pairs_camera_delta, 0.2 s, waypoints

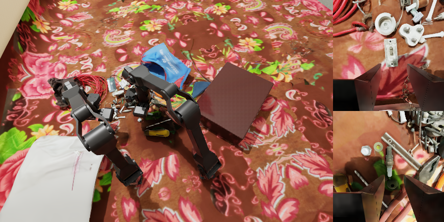R -98 -22 902, 3 48 88, 22 -86 46, 28. L -329 37 875, 4 37 93, 99 10 -8, 38. Camera 844, -2 -49 -87

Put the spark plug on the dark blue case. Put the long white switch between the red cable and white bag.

R: position x=-5 y=+2 z=+2 rotation rx=-0.9 ry=-0.5 rz=-0.6 grip=+1 | L: position x=+0 y=+0 z=+0 grip=-1
